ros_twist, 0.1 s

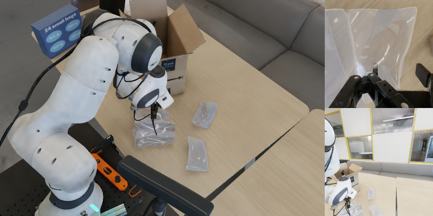R 514 192 32, 10 18 -98, 74 64 19, 68. Camera -40 -424 1098, 44 44 -78, 72 -70 1

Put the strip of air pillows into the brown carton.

twist: {linear: {x: 0.001, y: 0.002, z: -0.004}, angular: {x: 0.00, y: 0.00, z: 0.00}}
gripper: {position: 0.064}
